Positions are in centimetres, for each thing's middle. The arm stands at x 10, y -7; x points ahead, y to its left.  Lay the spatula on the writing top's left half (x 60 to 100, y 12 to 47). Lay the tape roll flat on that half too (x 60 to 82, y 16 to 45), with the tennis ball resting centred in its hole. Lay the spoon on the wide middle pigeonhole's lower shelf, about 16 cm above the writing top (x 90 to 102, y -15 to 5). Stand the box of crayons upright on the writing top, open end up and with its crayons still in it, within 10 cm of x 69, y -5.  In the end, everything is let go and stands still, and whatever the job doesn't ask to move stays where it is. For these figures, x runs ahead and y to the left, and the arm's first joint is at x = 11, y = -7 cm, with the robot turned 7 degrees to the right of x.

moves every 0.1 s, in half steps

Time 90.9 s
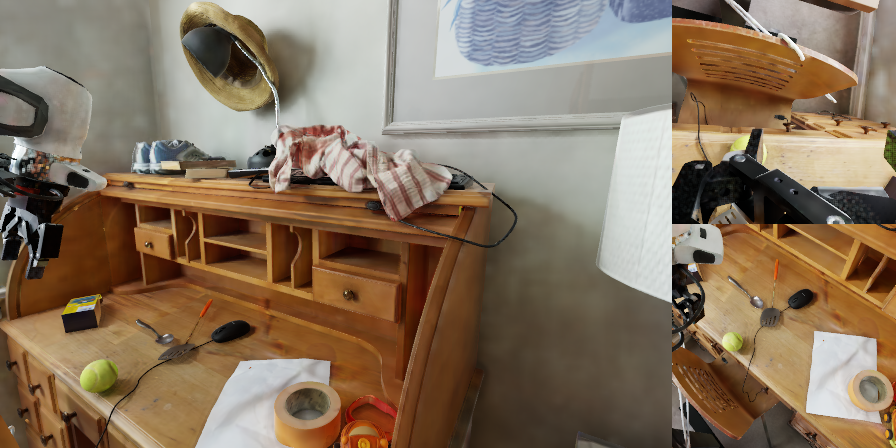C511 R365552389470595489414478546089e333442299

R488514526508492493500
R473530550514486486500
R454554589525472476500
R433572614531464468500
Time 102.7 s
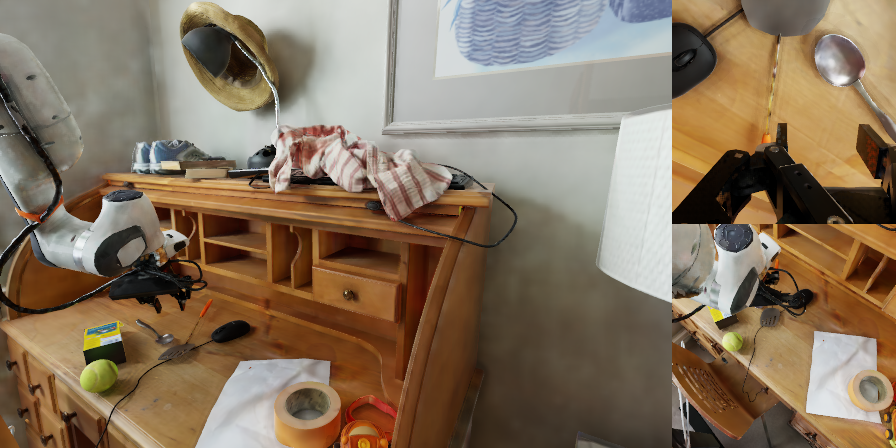C511 R400599455499591542401506485050e382467346

R576532545494528506489
R545536524495518508500
R523536511494510506500
R508534499494504506500
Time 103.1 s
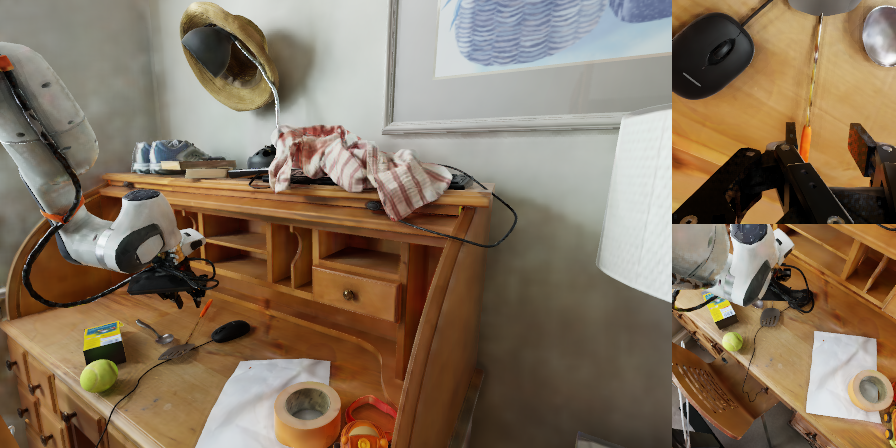C511 R407599460502590543400505494044e382471349

R502532493494502506500
R501530491494502506500
R500528489494502506500
R501524491495502504500
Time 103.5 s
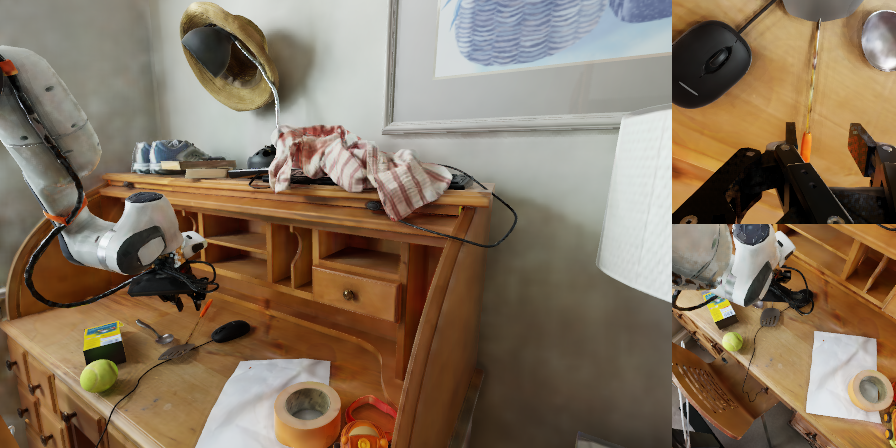C511 R407602459501591541400503495044e383472350

R502516495
R501508497
hold
hold
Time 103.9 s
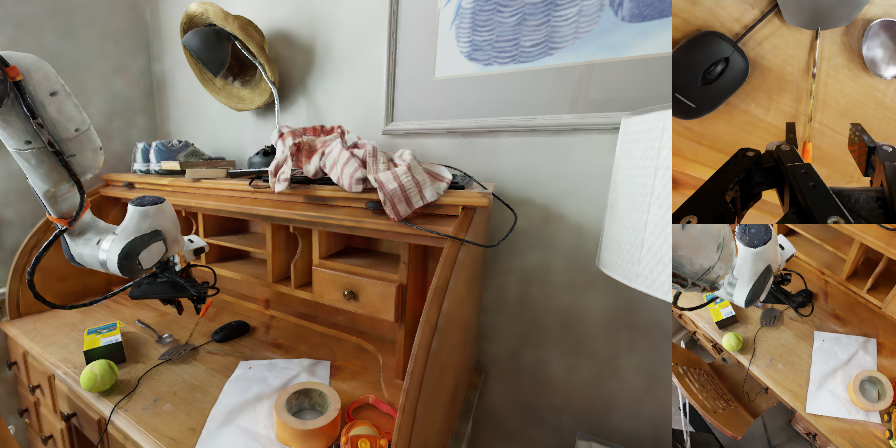C511 R407604459500592540400502496044e383473350

hold
hold
hold
hold
R502524510
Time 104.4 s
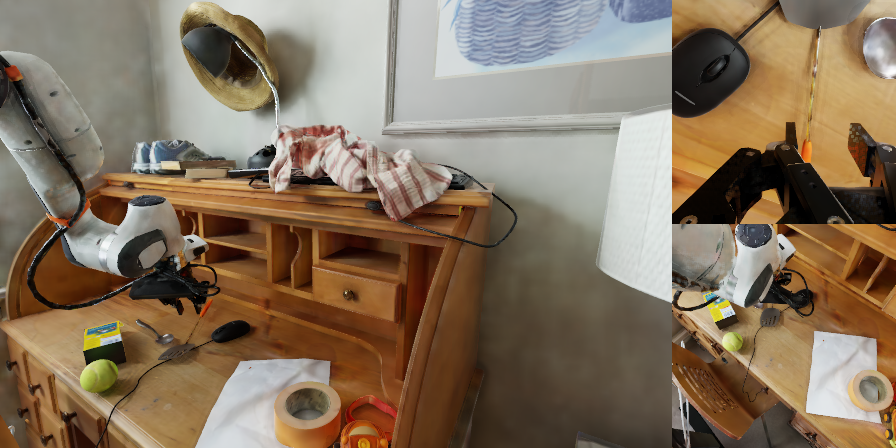C511 R407604459500592540400502495044e383473351

R502550523
R500574536
R498590547
R500582547
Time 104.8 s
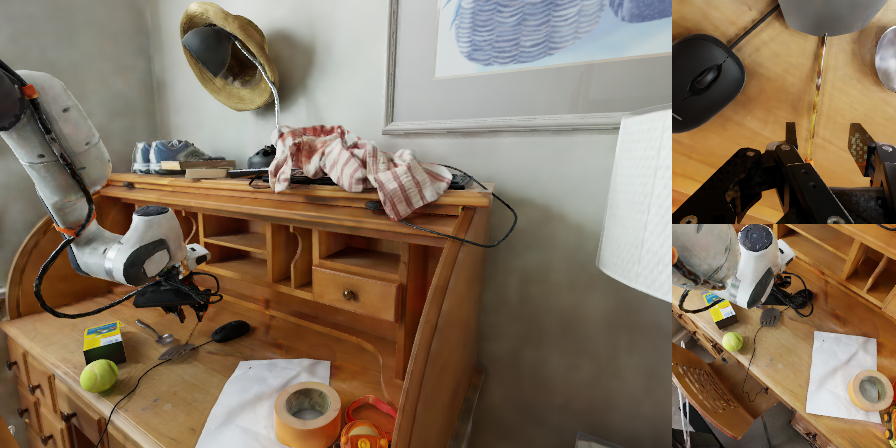C511 R407612461500593537400503494044e383478356

R503566544505504502500
R506540534507504502500
R507520525507504502500
R507506519507504502500
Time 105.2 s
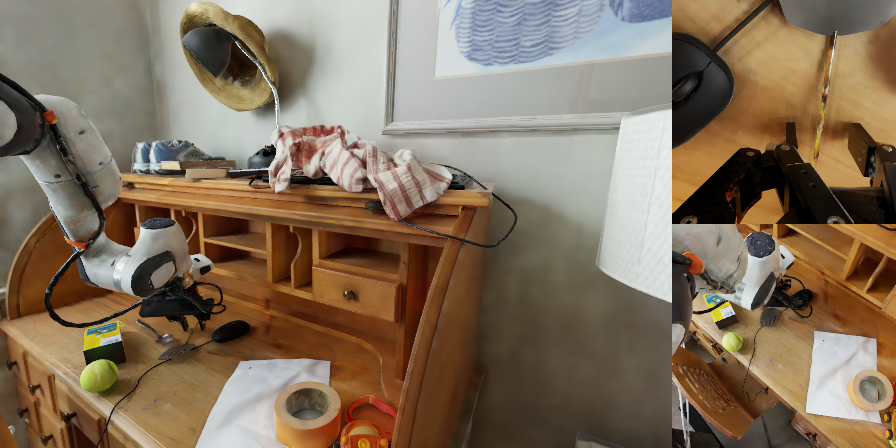C511 R407619465500593537400502494044e384484360

R505502515506504500500
R502500512506504500500
R499502509506504500500
R498504507506504500500
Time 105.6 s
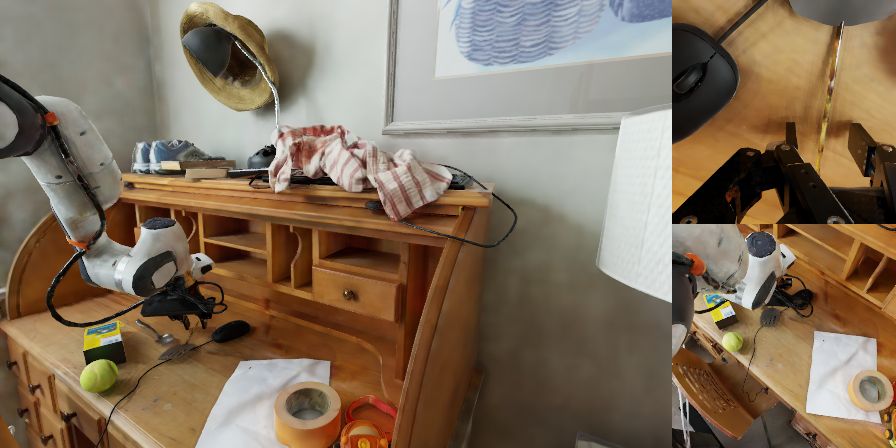C511 R407618466500592539400503494044e385485360

R499504504
R498504501
hold
hold
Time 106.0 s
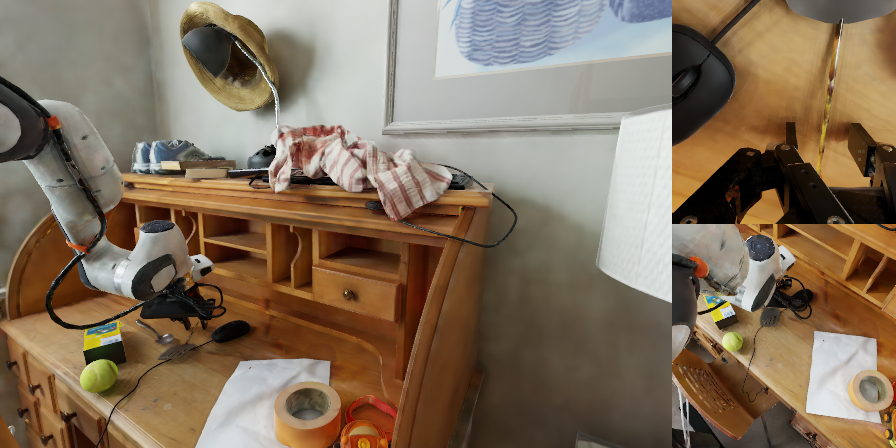C511 R407619467501592540400502496044e385486361

hold
R499498498498498501460
R501498497498498501460
R501500496498498501460
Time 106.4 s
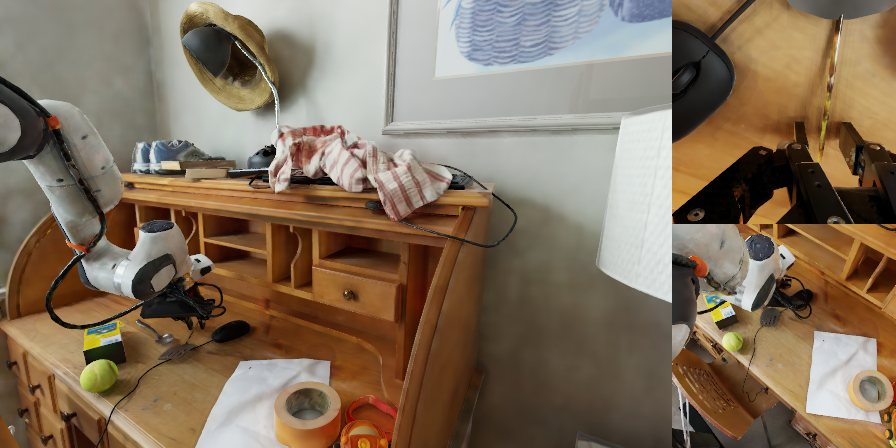C511 R407619467501591541400503496031e385486361

R500502494498498501469
R500502494498498501479
R500502494498500501489
R500502494
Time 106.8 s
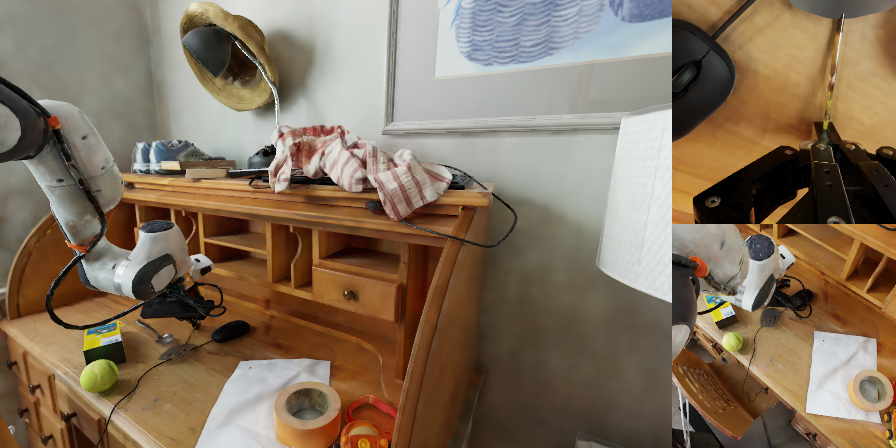C511 R407618467501591541400503495004e385486361

R500502494
R500502494
R498502494
R498502494
R498502494
R499502496
R496484495
R494468496
R478442491
R462418490
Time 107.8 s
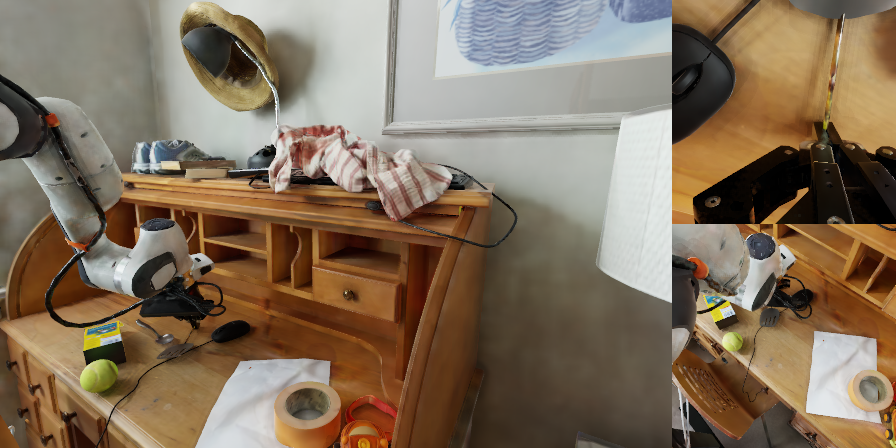C511 R407617466500592540400502496004e385484360

R466422493
R474438492
R487458492
R494474496
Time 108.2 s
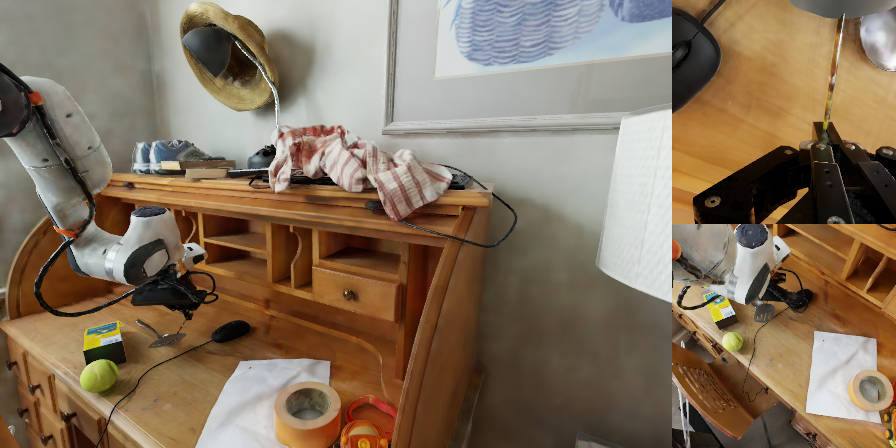C511 R403611465500592539400502495004e382479357

R497480499
R499480503
R499480504
R499484503
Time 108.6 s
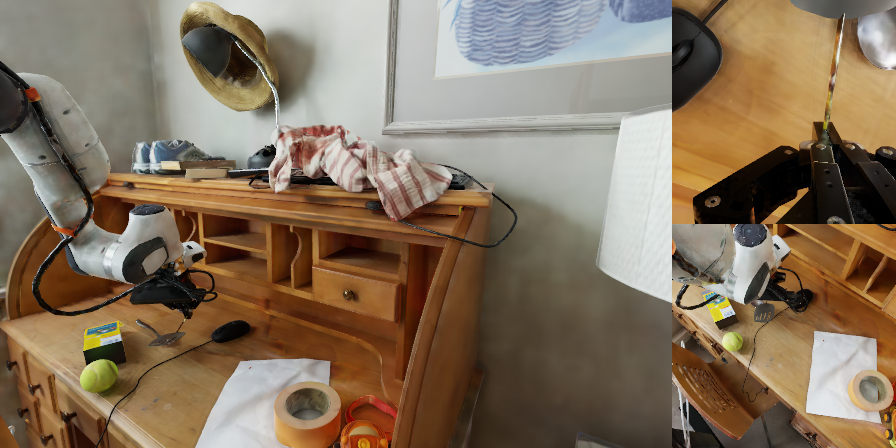C511 R403609465500592539400502495004e382478357

R499490503
R496496501
R497500503
R497502503
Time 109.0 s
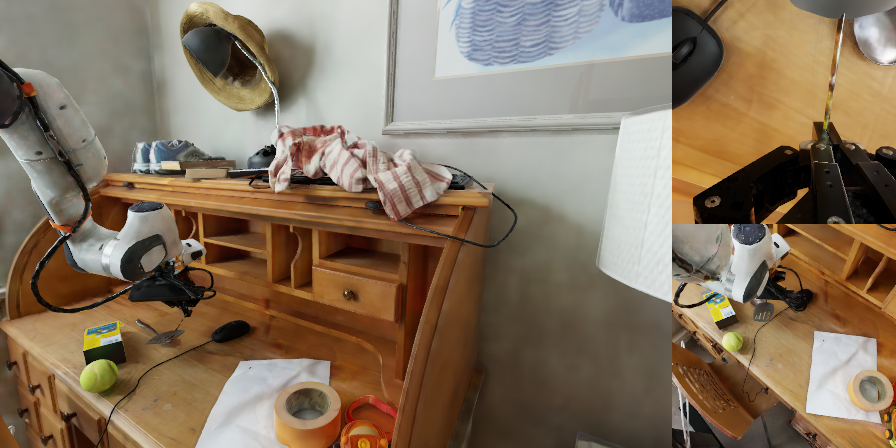C511 R403608465500592540400502496004e381476357

R499504503
R501502504
R501502504
R503502503
R503502503
R503502503
R503502503
R476492504494508502496
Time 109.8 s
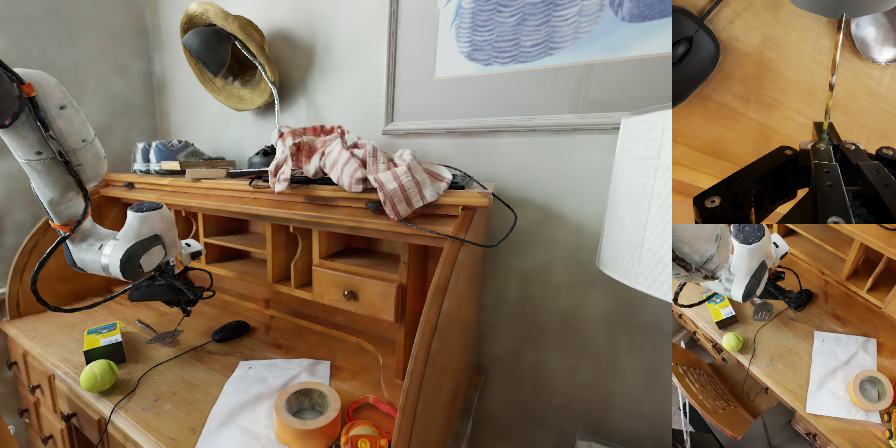C511 R402608465500592540400502496004e380476357

R450482508489518506496
R405464513478536510496
R369446513471552513496
R351438530471562508496
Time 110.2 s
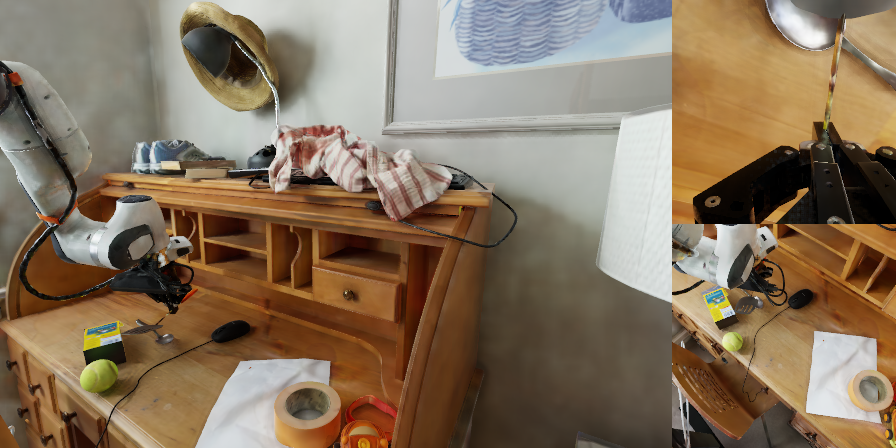C511 R392607467500594533400497508004e372474360

R349438546475568503496
R366460572490568495496
R387488592500566489496
R410516611511560483496
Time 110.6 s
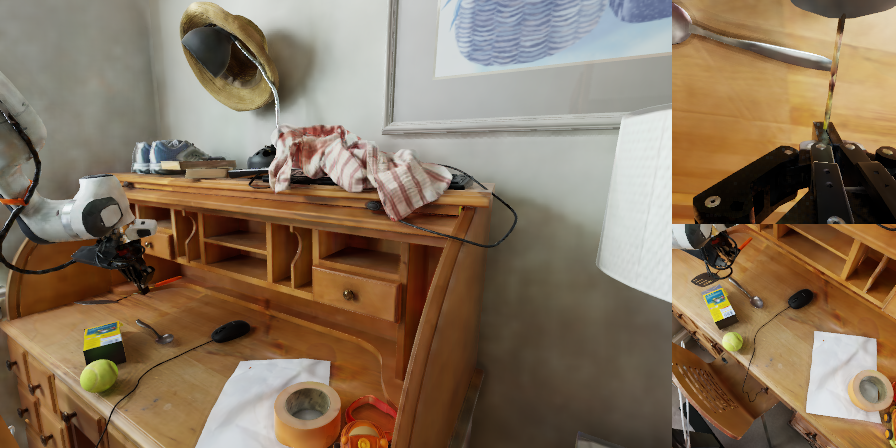C511 R365597478510596526409497542004e348470367

R427538626518556479496
R448572621518546479496
R463598609516536479496
R488614579511524483496
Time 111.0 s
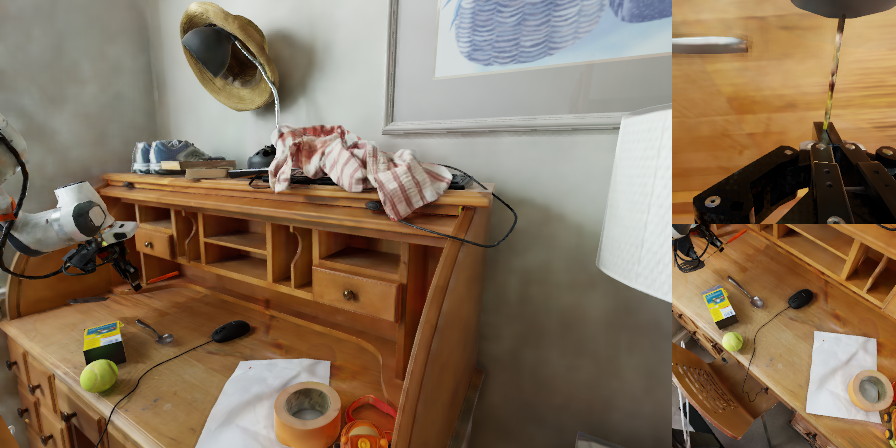C511 R352602492522592531421499561004e333480375

R509620554506514487496
R521602535503508490496
R527580527504504494496
R523550522504502494496
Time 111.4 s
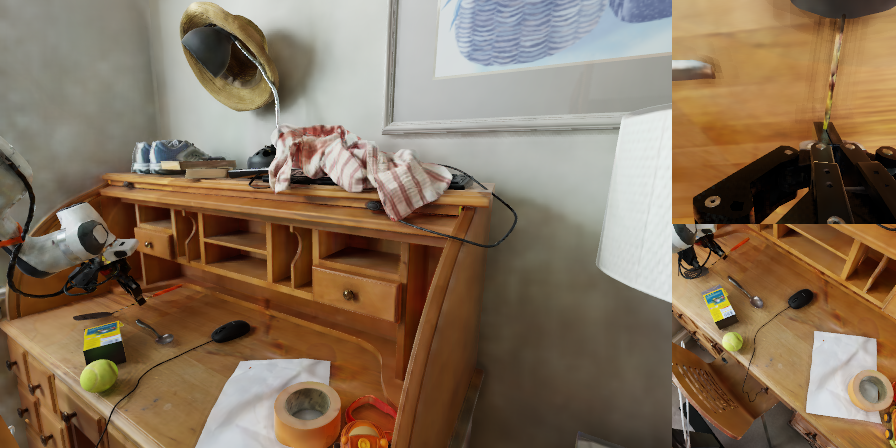C511 R352615496526591531423500564004e329491381

R517532517
R511522513
R510518509
R511520507
